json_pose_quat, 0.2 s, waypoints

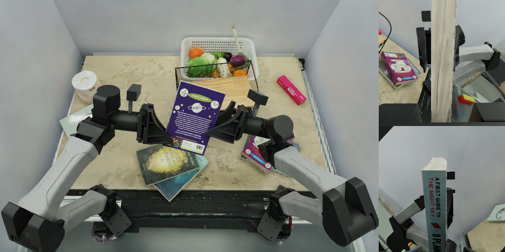R 178 -40 309, 10 97 23, 74 8 -67, 60. L 150 75 298, -3 -99 -14, -77 -6 64, 17. Camera -158 14 939, 49 0 -87, 1 -100 1
{"right": {"position": [0.178, -0.040, 0.309], "rotation": [0.704, -0.581, -0.215, -0.347], "gripper": 0.060}, "left": {"position": [0.150, 0.075, 0.298], "rotation": [0.600, 0.680, -0.329, 0.265], "gripper": 0.017}}

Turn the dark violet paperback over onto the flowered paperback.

{"right": {"position": [0.184, -0.039, 0.325], "rotation": [0.701, -0.570, -0.218, -0.370]}, "left": {"gripper": 0.000}}
